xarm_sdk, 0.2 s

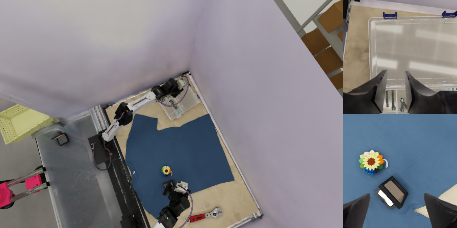R 330 -159 140, 39 51 -77, 73 -68 -9, 89. L 626 430 82, 74 8 -66, 12 -99 1, 28. Camera 385 24 1313, 10 21 -97, 91 -41 0
right.set_servo_cartesian([329.7, -159.0, 139.6, -173.6, -39.2, 42.7])
right.set_gripper_position(850)
left.set_servo_cartesian([626.3, 429.9, 81.7, 179.2, -48.4, 7.4])
left.set_gripper_position(266)

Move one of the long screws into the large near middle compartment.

right.set_servo_cartesian([329.8, -158.9, 139.9, -173.6, -39.3, 42.7])
left.set_servo_cartesian([580.6, 433.2, 102.4, 180.4, -37.4, 7.1])
left.set_gripper_position(227)
